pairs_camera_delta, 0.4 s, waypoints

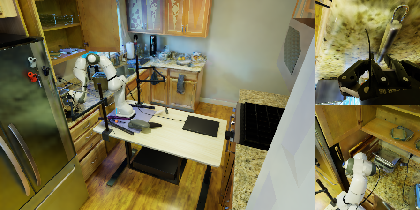R -892 79 2005, -25 32 91, -95 9 -29, 29. Camera 1090, 0 -86 -50

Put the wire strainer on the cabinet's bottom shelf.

position x=-3 y=-2 z=-2 rotation rx=+0.1 ry=-0.3 rz=-0.1 grip=-3
